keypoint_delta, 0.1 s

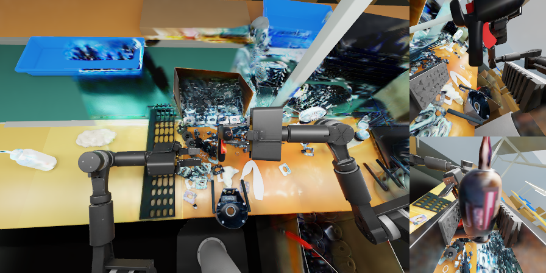R 92 436 193, -97 23 8, -5 -50 86, 41. L 3 529 151, 100 0 5, 4 -71 -70, 66. Camera 735, 5 92 39, 100 -6 0

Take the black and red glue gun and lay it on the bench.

R500497501499480534503521464 L537500504499502502500495496
